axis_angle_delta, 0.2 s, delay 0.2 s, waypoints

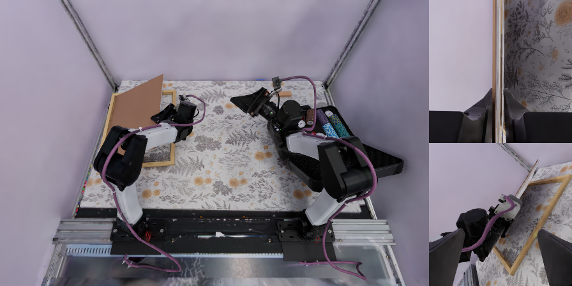R 413 -61 256, 64 75 17, 55 -29 -78, 88. L 432 278 128, 68 67 -30, 3 -44 -90, 10. Camera -121 11 854, 51 2 -86, 0 -100 -2

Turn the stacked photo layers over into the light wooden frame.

right position: 0.0 0.0 0.0; rotation: 0.32 0.12 0.94 0.9; gripper: 8.8
left position: -0.8 -0.6 -5.1; rotation: 0.90 0.26 0.36 5.8; gripper: 2.1
